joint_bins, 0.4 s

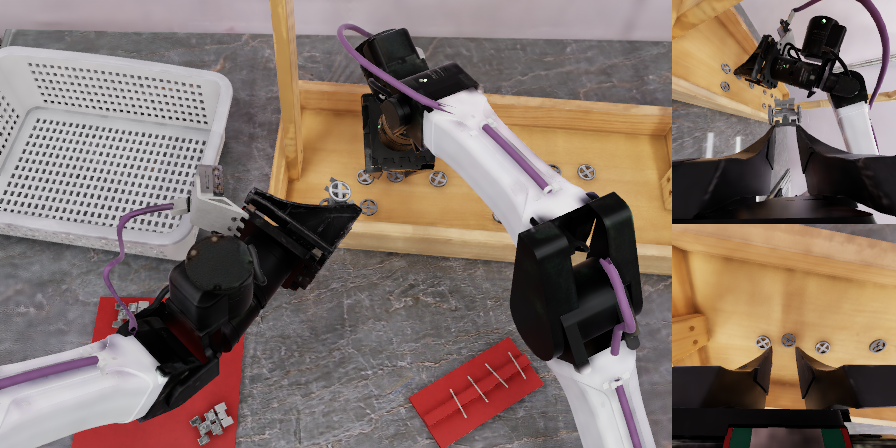R joints 26 143 129 -51 10 19, 500 -62 36, 44 6 -90, 10 -99 -1, 36. L joints -43 88 37 41 -14 -77, 340 5 176, 86 -47 -18, 3 -31 95, 31. Camera -23 -3 841, 47 2 -88, 3 -100 0

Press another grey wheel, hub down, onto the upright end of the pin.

128 128 128 128 127 128 109 163 122 161 64 163 167 0
